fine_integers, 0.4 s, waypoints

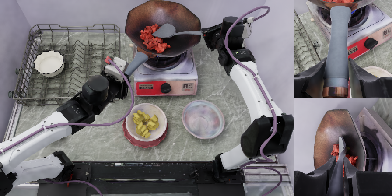R 475 -231 311, 93 -1 -37, -33 -48 -81, 12. L 287 74 259, 86 -46 -22, -47 -88 -1, 35. Camera -179 23 956, 48 -4 -87, -1 -100 4
47455,-23094,31144,-19038,11434,-12981,1242,28672,7395,25851,21786,-5555,17379,3469

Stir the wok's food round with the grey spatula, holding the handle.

44560,-21128,31451,-19422,12624,-9962,0,29063,7219,26905,21408,-5461,17763,0
